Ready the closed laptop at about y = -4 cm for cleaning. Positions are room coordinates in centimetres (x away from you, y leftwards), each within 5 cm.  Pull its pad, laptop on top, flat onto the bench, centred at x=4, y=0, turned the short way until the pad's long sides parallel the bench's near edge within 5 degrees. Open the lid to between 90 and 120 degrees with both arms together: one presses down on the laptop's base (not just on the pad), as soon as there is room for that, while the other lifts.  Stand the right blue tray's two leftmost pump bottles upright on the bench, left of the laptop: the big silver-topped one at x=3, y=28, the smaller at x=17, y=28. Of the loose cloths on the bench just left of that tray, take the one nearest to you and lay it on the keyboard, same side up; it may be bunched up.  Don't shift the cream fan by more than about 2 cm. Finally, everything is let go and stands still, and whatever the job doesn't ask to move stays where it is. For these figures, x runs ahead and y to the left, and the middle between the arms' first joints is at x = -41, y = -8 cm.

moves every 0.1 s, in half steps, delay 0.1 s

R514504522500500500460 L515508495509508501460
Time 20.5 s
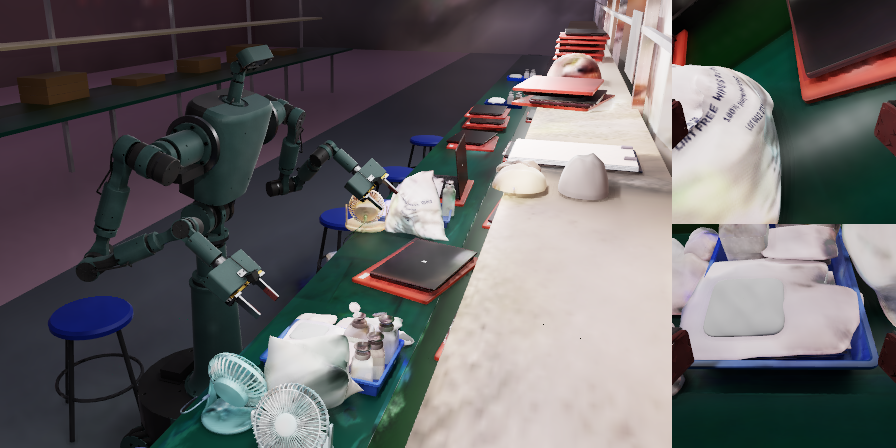C520 R462681602575560471463503407086e343669637 L551674793574561472440541431086e459677854

R524510544499500503460 L528516490516518503460
R539512569499500503460e542522504 L544524486523526505460
R552514586499500503460e554524504 L555530482529530504460
R560516597497498503460 L565532479534534505460
R566516608499500503477 L568534478536538506477
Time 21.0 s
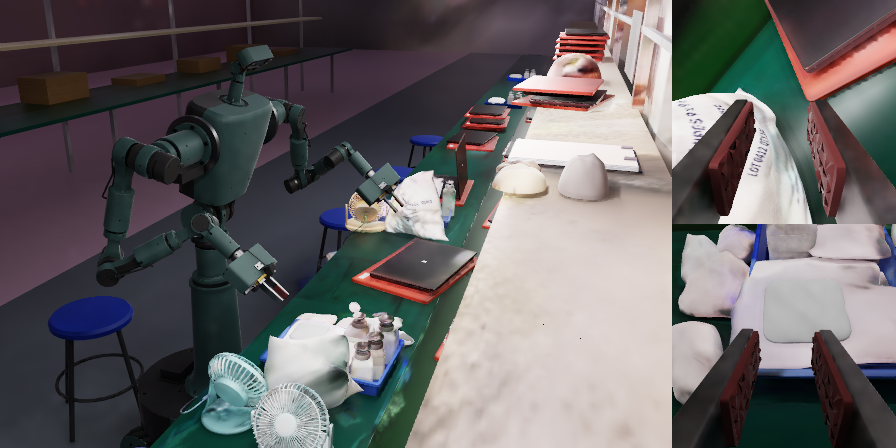C520 R472683619574560471463502407014e354674642 L562681790565570471426550456014e477669861

R565516611 L570532477536538506500
R565518611499500503500e572510553 L570532477536538506500
R566516608499498504500e575506550 L565532479534536505500
R565520606 L561528480531534504500
R566520613 L550524484527526503500
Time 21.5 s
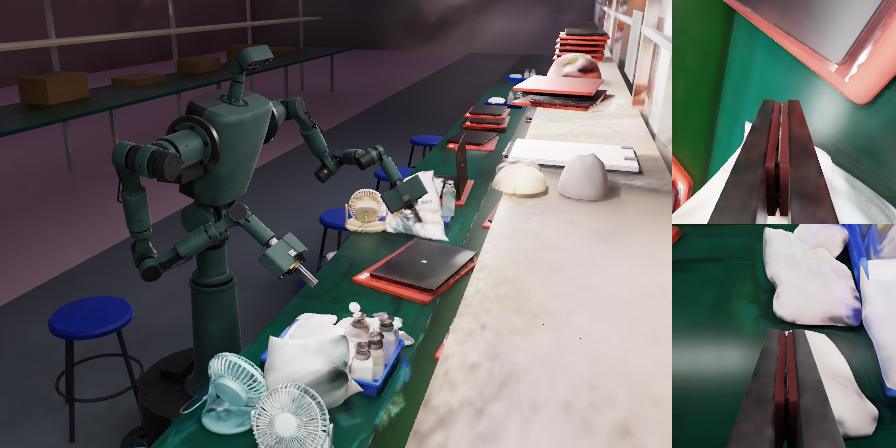C520 R491687650573562472463501407000e375677659 L580692785550583477415553504000e503655860

R566520613 L537518485520520503500
R567516610499500504500 L519506489510510503500
R564520609 L503500497
R562516601
R556516592
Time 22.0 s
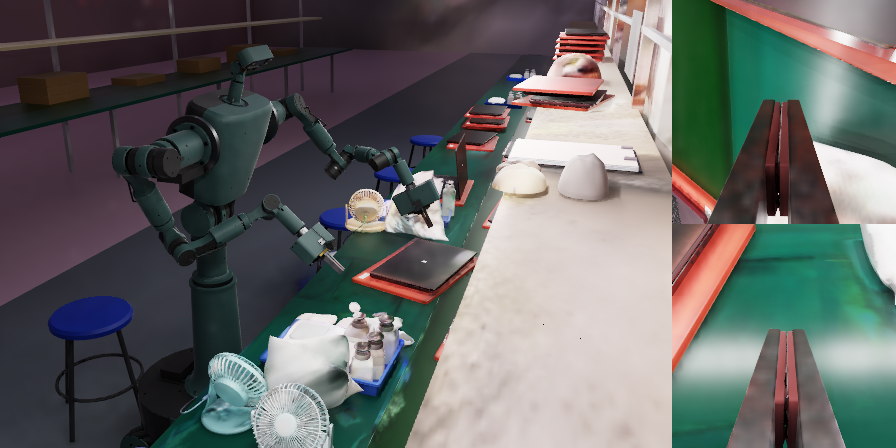C520 R509691680572563472463501407000e394673675 L587694783546587482416549521000e512649855

R543514572499498503500 L497500497
R533512556 L497502497
R516510528
R501506504
R497506497
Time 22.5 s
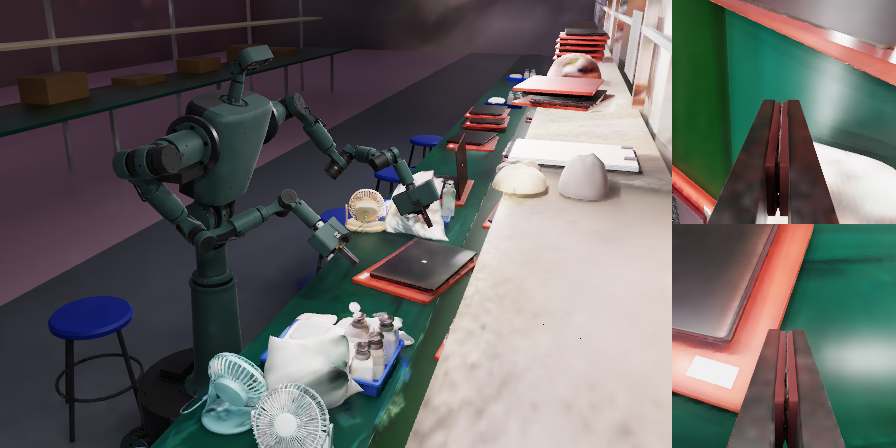C520 R519693697572564473464501407000e405667682 L587695783546587482416549521000e512649855

R497508497
R497508497
R497508497
R497504497
hold
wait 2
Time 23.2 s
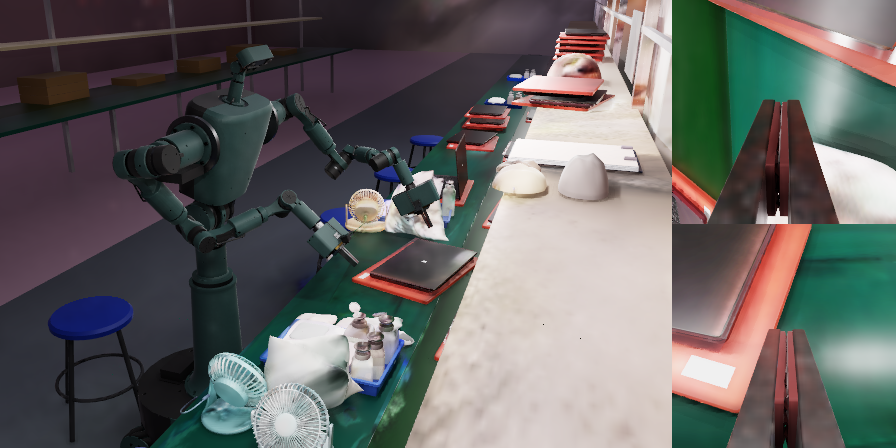C520 R519693696572564473464500407000e406667682 L587695783546587482415549521000e513649854

R507522495505504509500 L506520494506508504500
R516542490512506517500 L512540485512514511500
R517546490516506520500 L515546482514514514500
R518544491515506518500 L516544479514516514500
R514536493508504510500 L514534485506510506500
R513528493 L511524488
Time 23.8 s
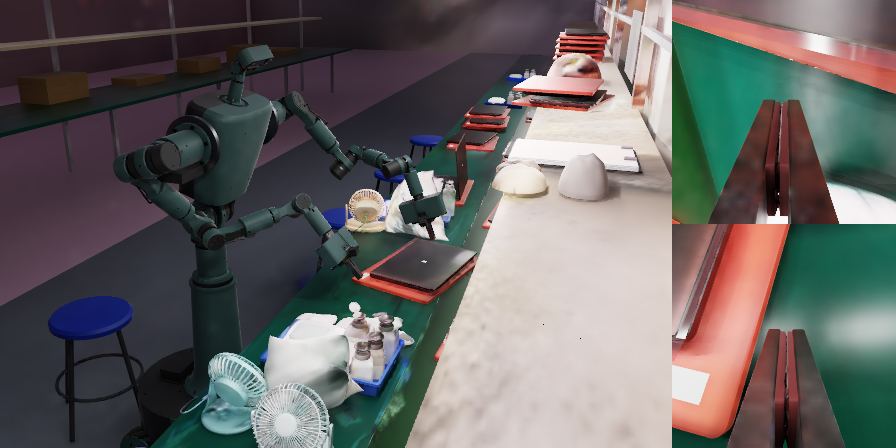C520 R522704693560576476459504409000e412665682 L590705779535593486414538535000e517647846

R508520499 L501522491
R506514504 L497516492
R505510509 L494510494
R505506513 L490506491
R507502513 L490504489
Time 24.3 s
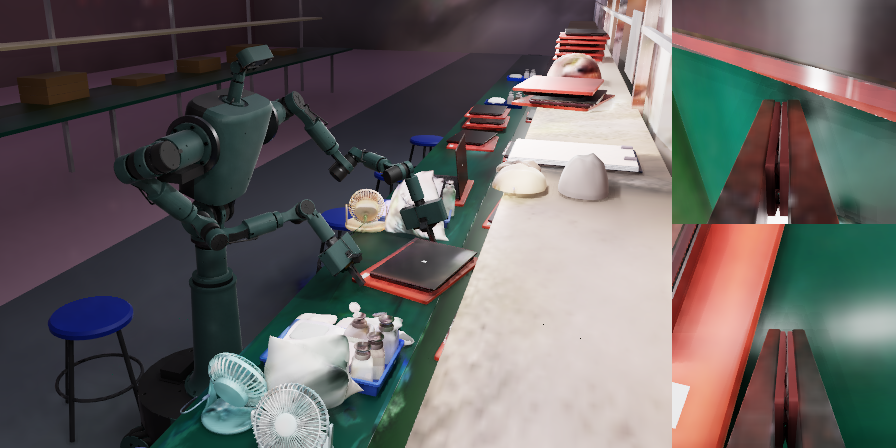C520 R524709694559577476458504409000e415664681 L590709777535592486415538536000e517648844

R508500512 L490502491
R506500511 L493502492
R505500509 L492502490
R501500504 L488500491
R497500499 L484502491
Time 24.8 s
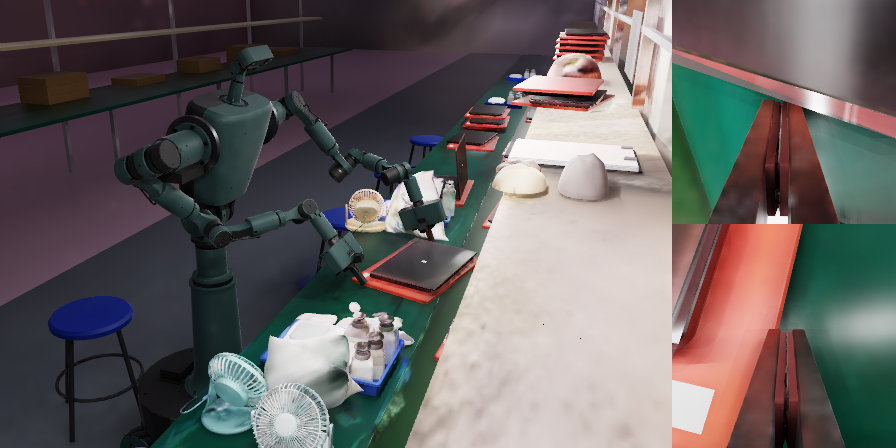C520 R525709696559577475458503409000e417663682 L589709776536592488415538536000e517649843

R492500496 L480502490
R488500491500496500500e488514485 L475502490499504503500
R486500490e483516483 L469502490
R485500488502498499500 L469502490
R483500489502496499500 L469504490498504501500
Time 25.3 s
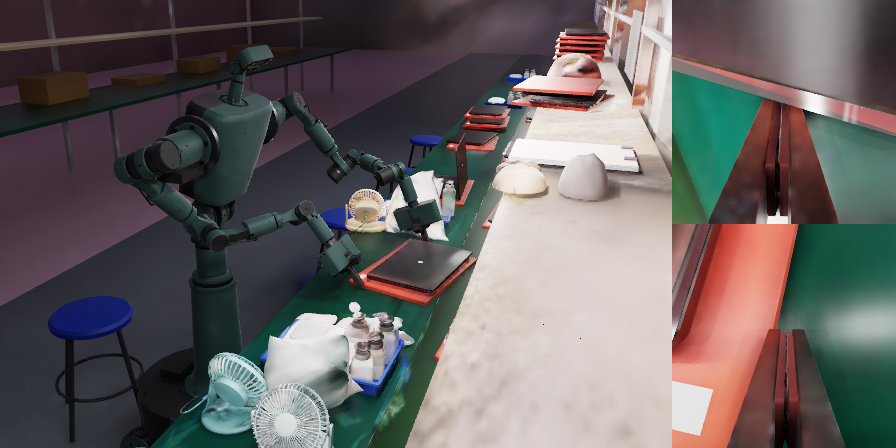C520 R523710693559577476459502409000e414665680 L584709775536592488415538537000e515651844

R483500489 L466502489
R500500500 L500500500500500500500
R500500500 L500500500500500500500
R497500497 L504510499
L508502499
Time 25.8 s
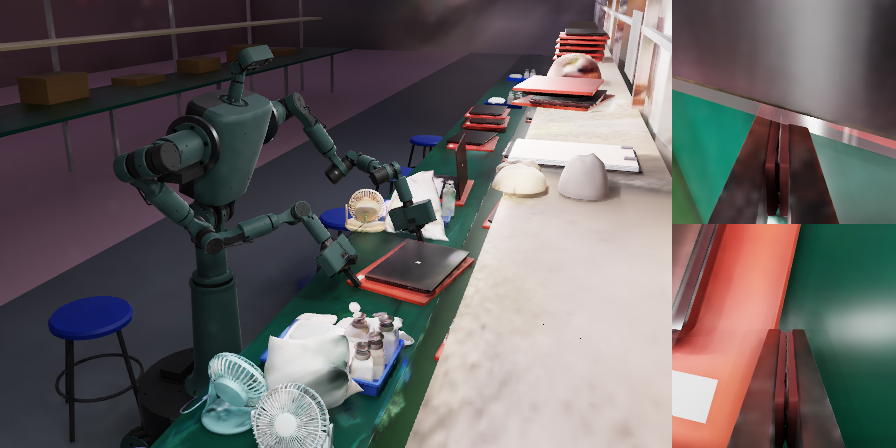C520 R521709692560577478461504408000e411667679 L580709773536592486416538538000e514652845

L503498501
L513510500
L508502499
hold
L501508497
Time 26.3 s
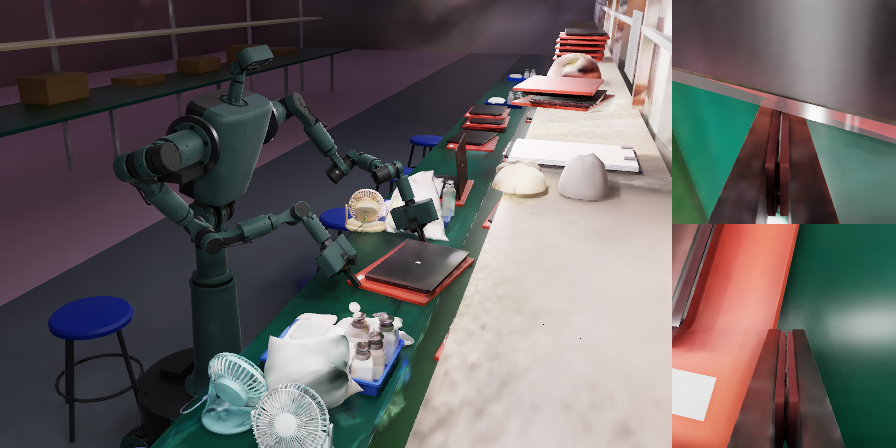C520 R521709692560577478461504408000e411667679 L582708773536592485416539538000e515651845

L501510496
L501502497
hold
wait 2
R499498498 L504506505498508501500
R498498494 L506510511499516503500
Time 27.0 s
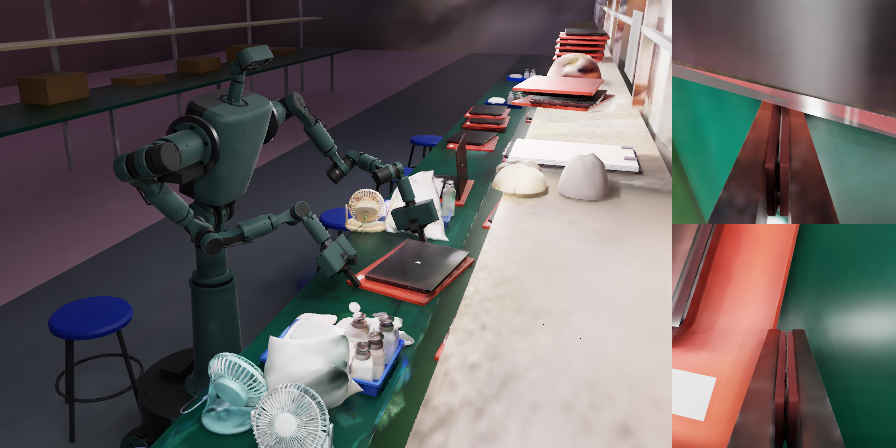C520 R521709692560577478461504408000e411667679 L582709774536592486416538538000e515651845

R500500500 L500500500500500500500
R500500500 L500500500500500500500
L496510499
L496498495
hold
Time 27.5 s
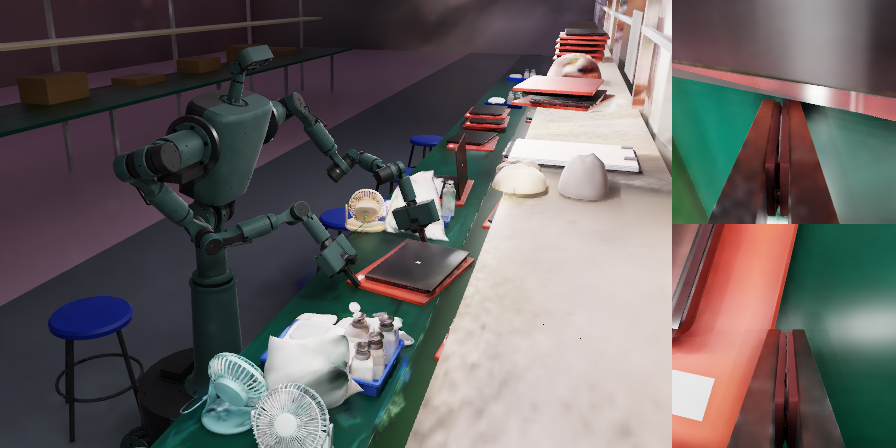C520 R520709692560577478461504408000e411667679 L583709774534592484418538543000e515650846

hold
hold
L500498506
L502496512499502503500
L503500509
L505504507
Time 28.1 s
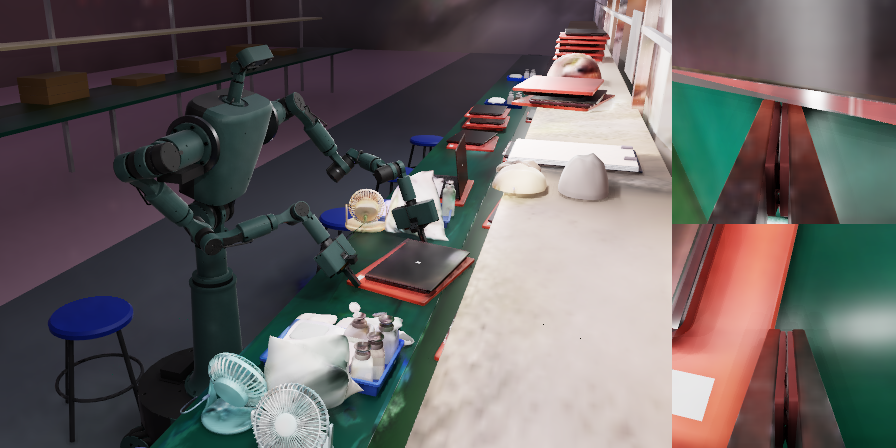C520 R520709692560577478461504408000e411667679 L582709774533593483418537543000e515650846

L501506504
L500506500
L499506498
L499506498
hold
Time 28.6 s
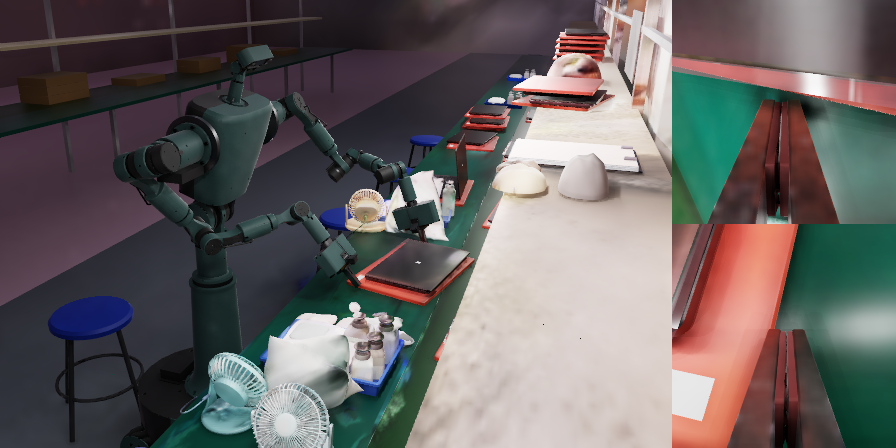C520 R520709692560577478461504408000e411667679 L583710775533593483418537543000e515650847

hold
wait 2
R499502498 L497502499
R499504496 L497506497
R501502502 L495504493
R502502506 L492502490
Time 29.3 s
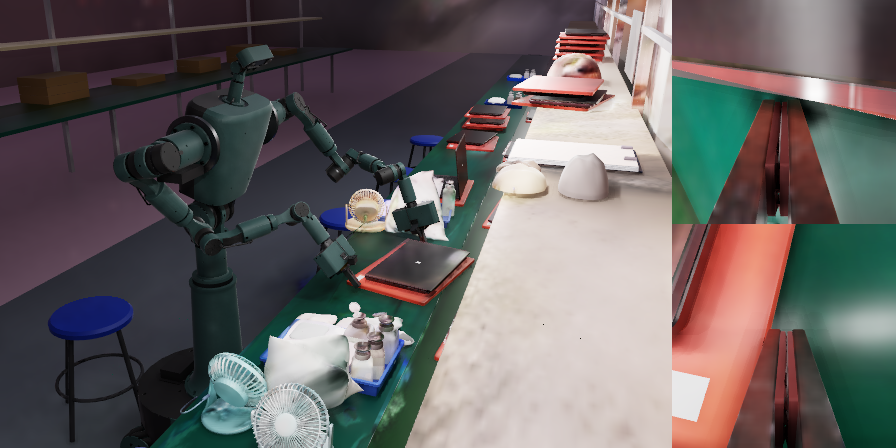C520 R520709692560577478461504408000e411667679 L582711775533593483418537543000e515651846

R505500509 L492502488
R508500510 L491500486
R504500505 L490500489
R499500503 L486502490
R493500498500498500500 L480502490
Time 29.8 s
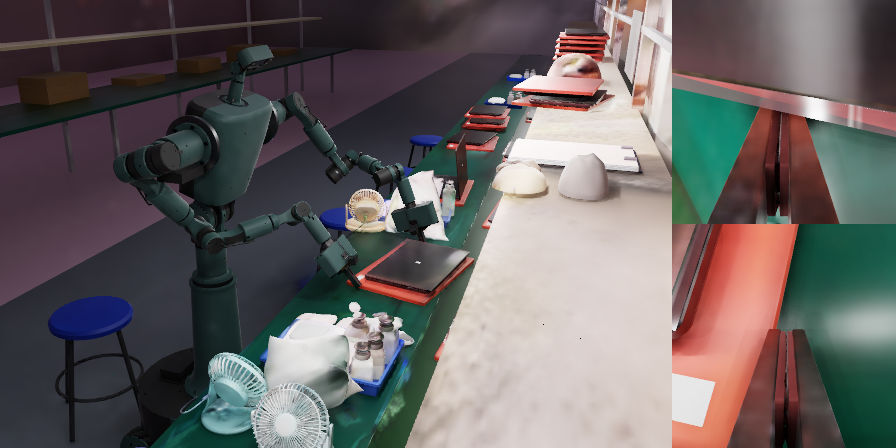C520 R521710692560577477460503408000e411667679 L582711775535593485418538543000e514652845

R489498493 L475500490498498501500
R487500492502496499500 L473502489
R487500492 L471502489
R486502490 L468502488
R484502491500496500500 L470502487
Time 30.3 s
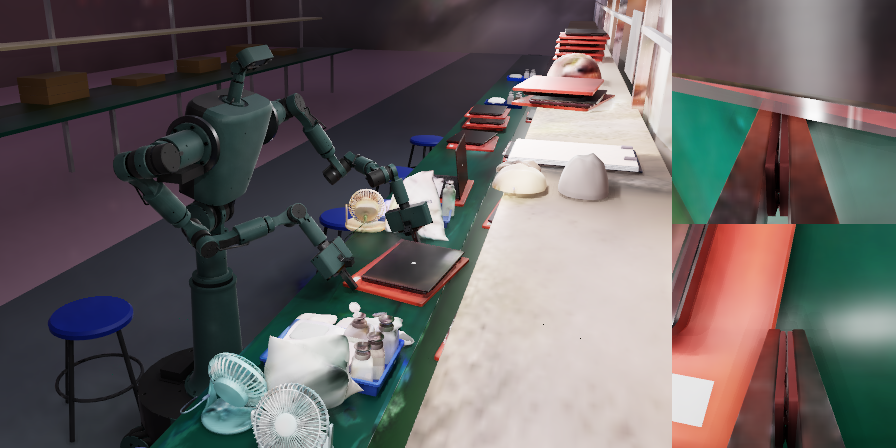C520 R518710689560577478462503408000e408669677 L576711774535593486418538542000e512654846

R485500493 L471502489498498501500
R486502490 L469502490
R487500492502496499500 L470502487
R485500493 L468502488
R484500491500496500500 L468502488
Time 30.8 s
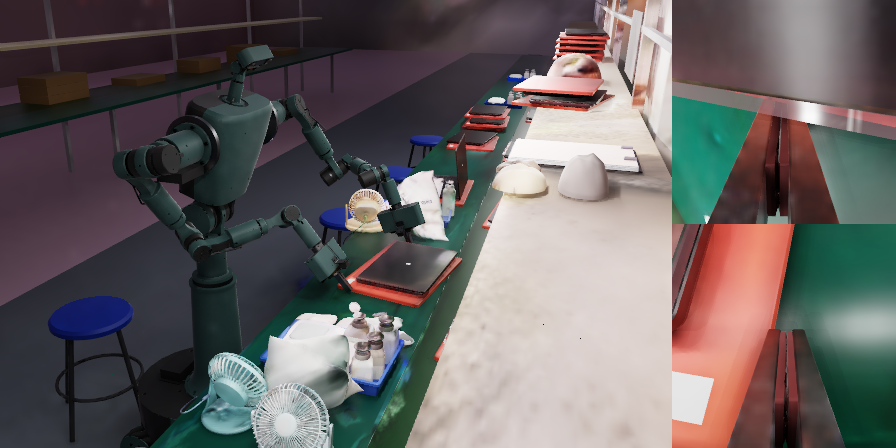C520 R513710686560577479464503407000e403671676 L569711772536592486417538541000e510656847

R487500492 L468502488499498503500
R487500492502496499500 L471502489
R487500492 L468502488
R487500492500496500500 L468502488
R487500492 L470502487498498501500e480522490
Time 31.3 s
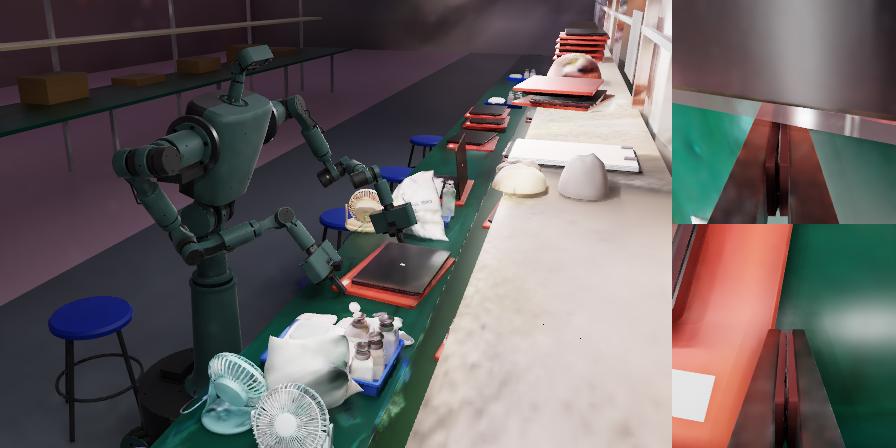C520 R509710683561577481467503406000e398673674 L562711771536593487417538540000e507659846

R485500493 L470502487e479524488
R485500493502496499500 L468502488
R487500492 L468500488
R487500492500496500500 L468502488
R487500492 L470502487498498501500
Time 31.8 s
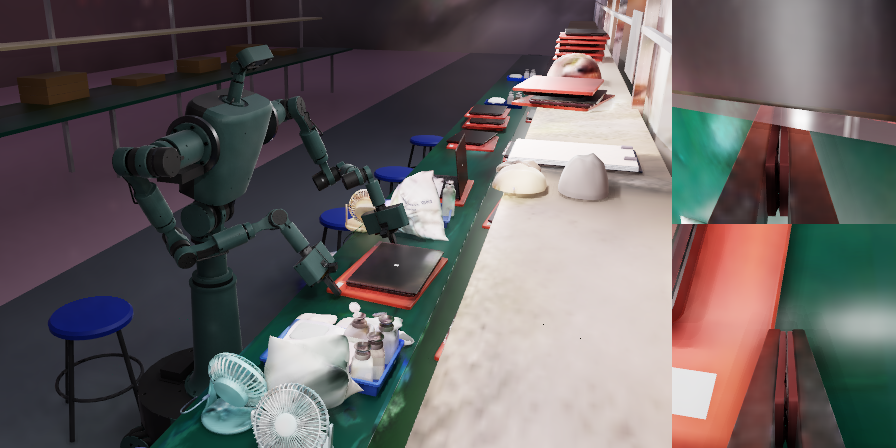C520 R505710680561577482469503405000e393674672 L555711769536592487416538539000e503663845

R487500492 L470502487e475524483
R487500492502496499500 L467502486e472526482
R485500493 L467502486
R485500493500496500500 L468502488
R487502494 L468502488499500503500
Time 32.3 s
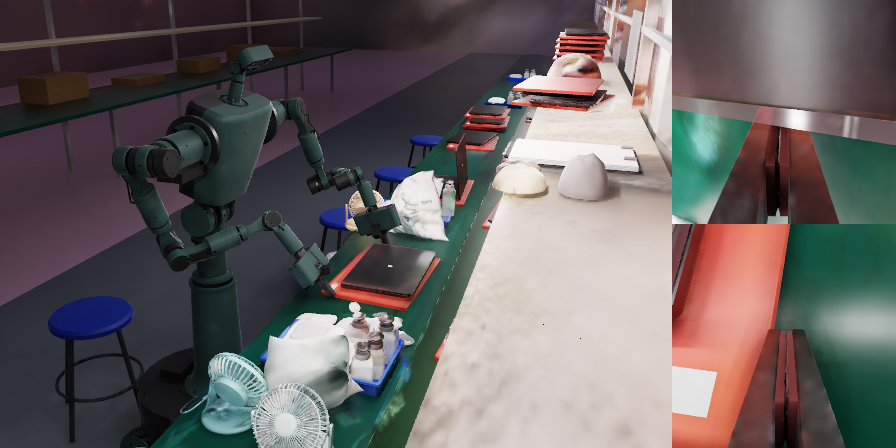C520 R501710676561577484471503404000e389675669 L548711768537592488416539538000e498667842

R487500494502496499500 L468502488e472522482
R487498492 L470500487e467526480
R487500492500496500500 L467502486498500501500
R487500494 L470502487
R487500494501496497500 L470500487498500501500
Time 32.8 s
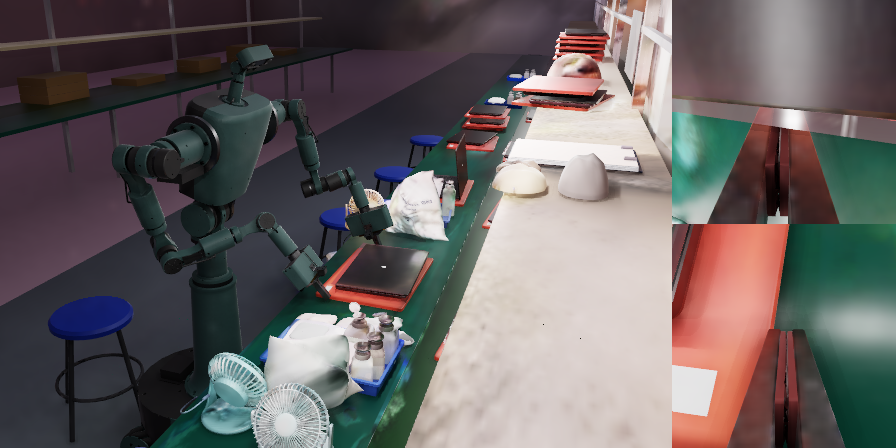C520 R497710673562577485474502403000e385676667 L542711766537592489415538536000e493672839

R485500495 L470500487e468520482
R487500494 L472502487e463522479
R490500495500496500500 L472502487497500503500
R493498498 L477500489
R494498500 L482502492
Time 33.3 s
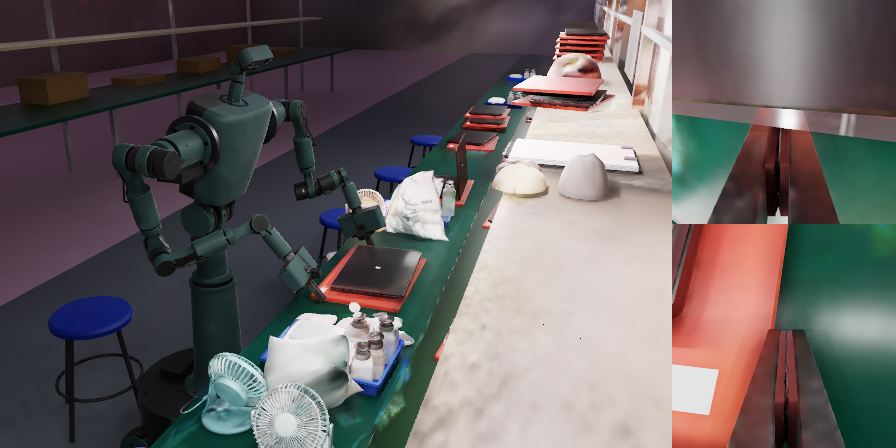C520 R494710671563577486476502403000e380677665 L535711765537592489414538535000e487675836

R494500494 L494502500e476512492
R493500487 L499502509e474510499
R493490481 L502492516
R491480476 L505480521
R495488485 L505486513
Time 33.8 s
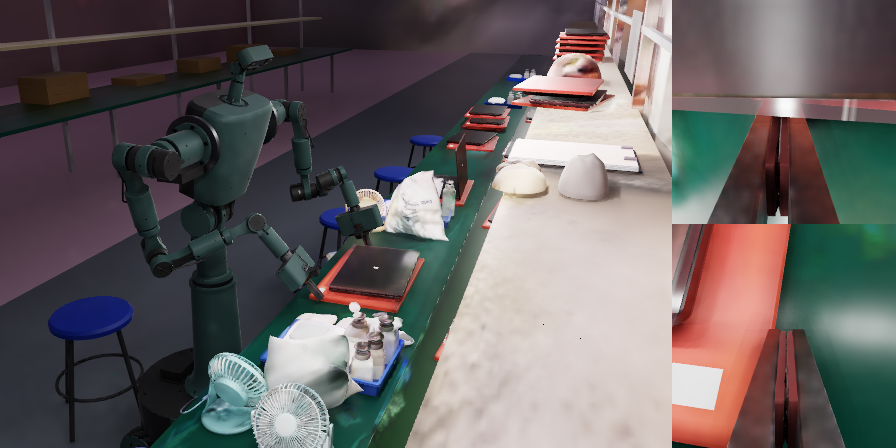C520 R493708669564576489478504402000e379677663 L533710765535593486415538536000e483677836

R499498496 L501498504
hold
hold
L498498501492492501500
L498498501484484502500
L494500500477476502500
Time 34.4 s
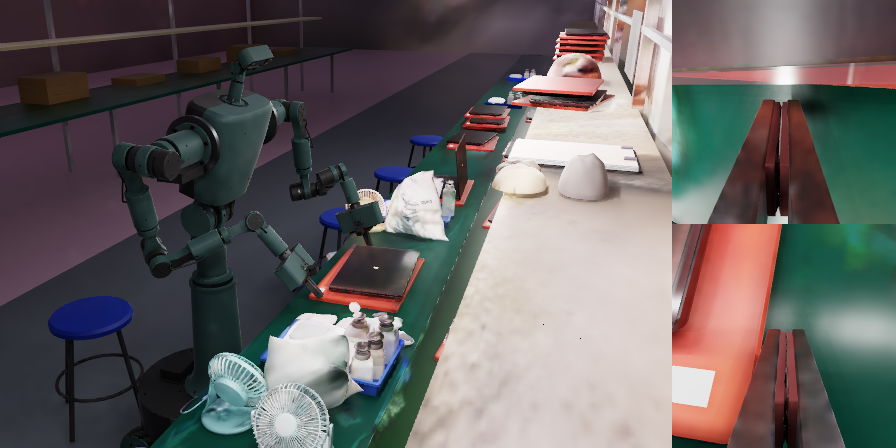C520 R493706668564576489478505403000e379677663 L534709766535592483413539531000e481677838

L492500501471470502500
L491502503467468503500
Re505504485 L490500501463466505500
Re505504485 L490500501463464505500
L488500502463464505500
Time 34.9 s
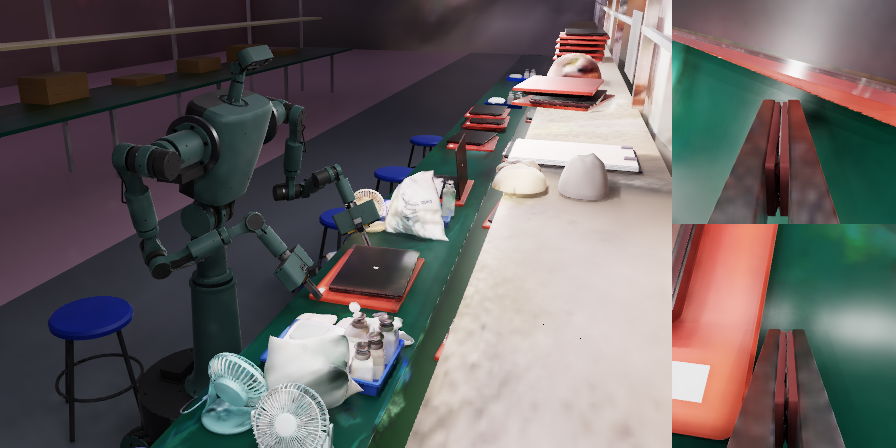C520 R492707668563577489478504403000e379678661 L532708766541585467409540492000e463680842

L488500502463464505500
L490500501463464505500
L490502501463464505500
L491500503463464503500
R513498502498494488500 L492498501463464503500
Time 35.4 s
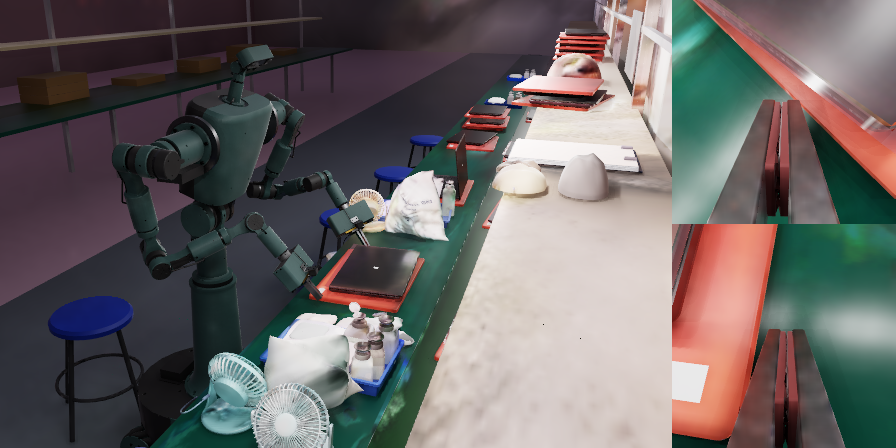C520 R492707668563576489478504403000e378678660 L530707766552572454418526449000e437680841

R525498504494488477500 L492500501463464505500
R530498506489482468500 L492502501463464505500
R532498508486478460500 L492500503463466505500
R528500526491486474500 L489500498472474504500
R525500546497494491500 L487498492481480500500
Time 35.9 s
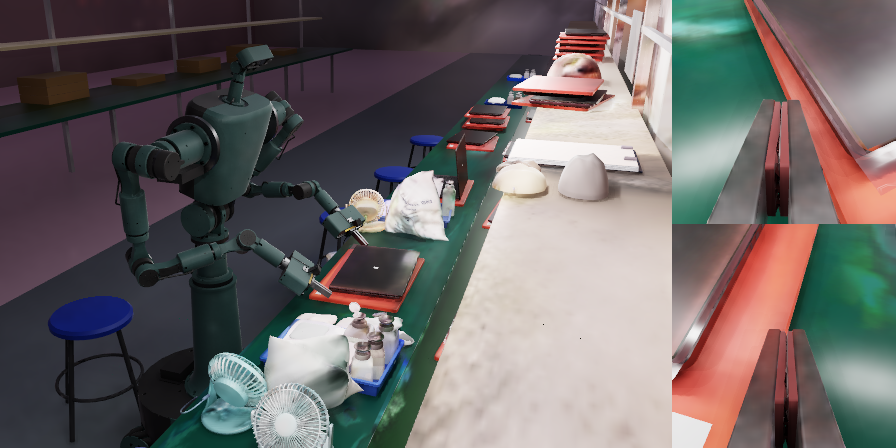C520 R499706670582557493491500400000e372679651 L529706766566557451440501420000e415674831

R517498534 L490500489490490501500
R507500521 L493502486
R503500516 L496500482
R505500515 L496500482
R504498511 L496498489
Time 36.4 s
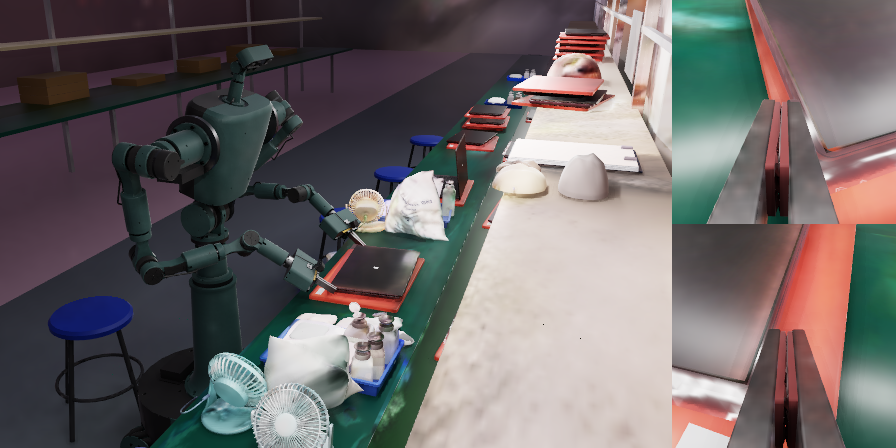C520 R503706677584554494493500400000e375679654 L527707764569555453446496416000e408671823

R501498508 L497498491
R502492506 L497492491
R501484504 L499484492
R503474503 L502474493500502500500
R506468504499498498500 L502466495
